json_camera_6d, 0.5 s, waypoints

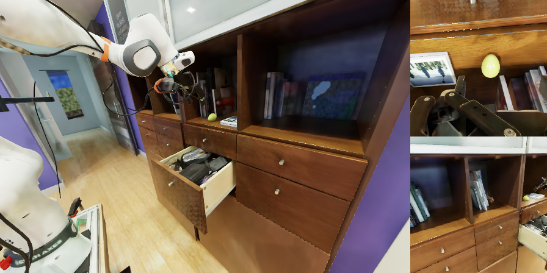R -35 -153 630, 46 57 68, -69 -26 68, 88. Camera 188, -8 -93 -36
{"arm": {"position": [-0.035, -0.153, 0.630], "rotation": [-0.562, 0.779, -0.277, -0.689, -0.256, 0.678], "gripper": 0.088}}

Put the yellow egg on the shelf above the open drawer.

{"arm": {"position": [-0.033, -0.155, 0.632], "rotation": [-0.563, 0.780, -0.272, -0.686, -0.258, 0.680], "gripper": 0.087}}
